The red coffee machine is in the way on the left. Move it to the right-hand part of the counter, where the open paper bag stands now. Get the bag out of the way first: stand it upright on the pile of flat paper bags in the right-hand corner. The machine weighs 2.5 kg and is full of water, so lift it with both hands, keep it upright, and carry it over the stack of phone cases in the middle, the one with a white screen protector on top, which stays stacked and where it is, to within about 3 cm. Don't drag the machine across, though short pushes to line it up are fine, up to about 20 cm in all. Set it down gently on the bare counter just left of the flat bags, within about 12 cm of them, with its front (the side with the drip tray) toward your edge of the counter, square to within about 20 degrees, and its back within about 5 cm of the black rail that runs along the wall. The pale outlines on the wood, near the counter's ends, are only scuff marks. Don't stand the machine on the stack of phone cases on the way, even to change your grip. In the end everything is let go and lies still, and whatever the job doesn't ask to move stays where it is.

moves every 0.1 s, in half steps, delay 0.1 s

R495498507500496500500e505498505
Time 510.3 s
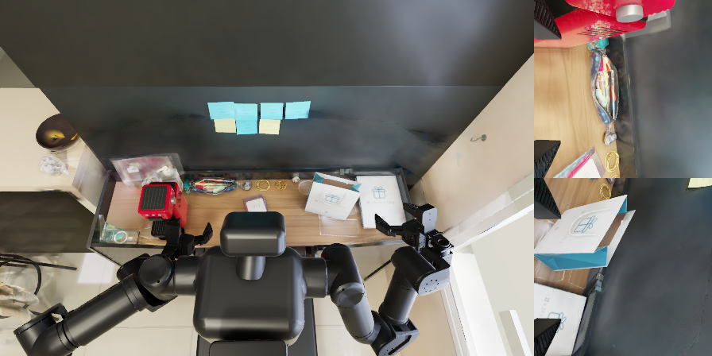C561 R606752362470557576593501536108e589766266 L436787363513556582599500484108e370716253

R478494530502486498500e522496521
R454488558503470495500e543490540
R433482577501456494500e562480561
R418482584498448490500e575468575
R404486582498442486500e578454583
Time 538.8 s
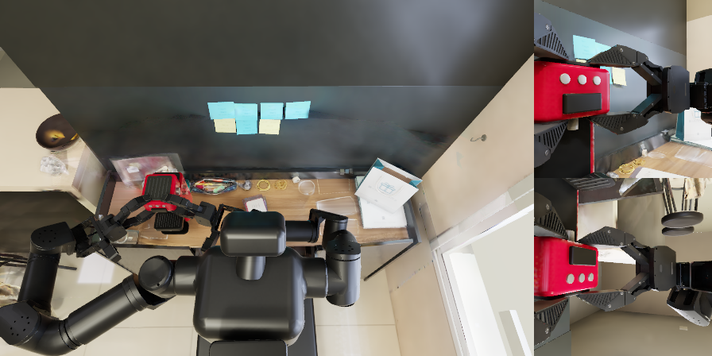C561 R416745363404500529500400500070e563764339 L410745364577500563499600501070e367714259

R530502499 L528502500
R528502500 L528502500
R528502500500500498490 L528502500
R530504499 L530504499
R528504500 L528504500498502500490
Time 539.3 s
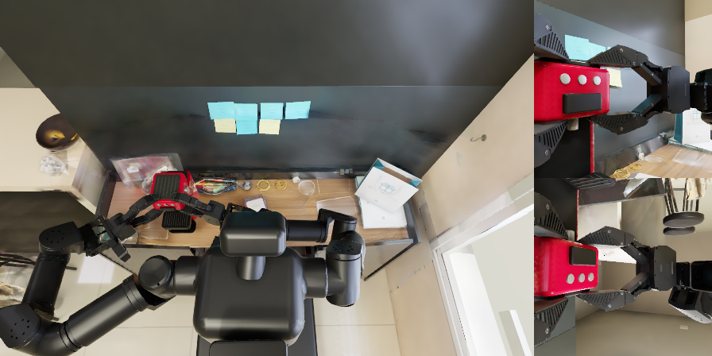C561 R423744363404500529500400500070e571763338 L417744364577499563500600501070e368713257

R528506500 L528506500
R528506500 L529506502
R530506499 L529506502
R530506499 L528506500
R530506499500500498490 L528506500
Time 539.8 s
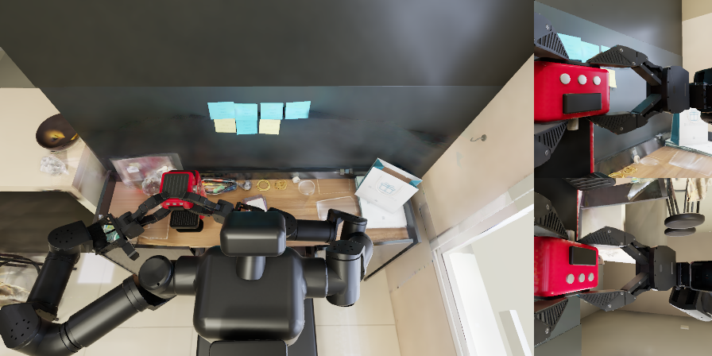C561 R431744364404500530500400500070e578761337 L424744365578499563500600501070e368713257

R528506500 L528504500
R528506500 L529506502498502500490
R528506500 L529506502
R530506499 L529506502
R530506499500500498490 L529506502
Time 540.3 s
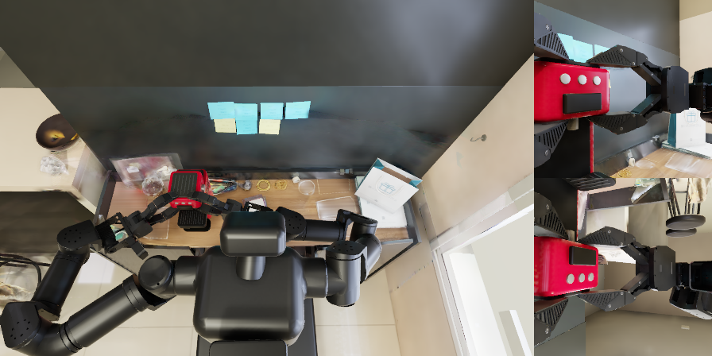C561 R438743364405500530500400500070e585759335 L432743366578499562500600501070e368713256

R530508499 L529508502
R531508501 L529508502
R531508501 L529506504
R531506501502500498490 L529506504
R531506501 L529506504500502500490
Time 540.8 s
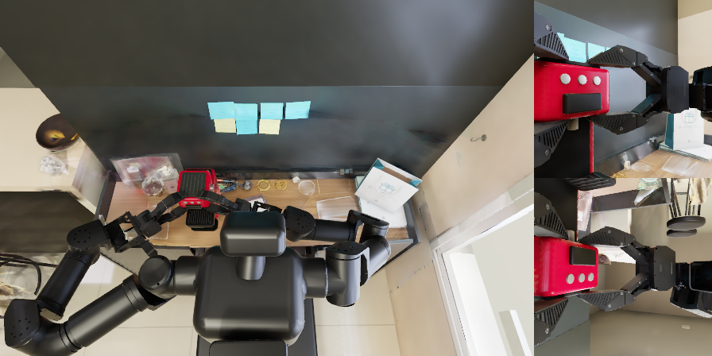C561 R445743365405500530500400499070e593755332 L439743366579499562500600501070e368714257

R529508502 L529508502
R529508502 L529508502
R529508502498502500490 L529508502
R531508501 L531506503
R531506501 L531506503
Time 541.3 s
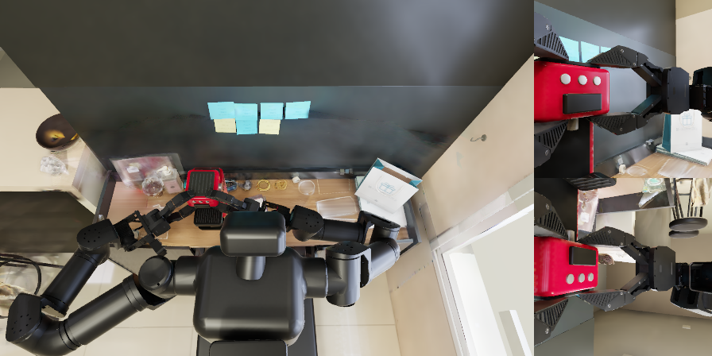C561 R452743366405500531500400499070e600751329 L446743367579499561501600501070e367714259

R531506501 L531506501
R531506501 L531506501
R531506501 L531506501
R529506502 L529506502
R529508502500500498490 L529506502
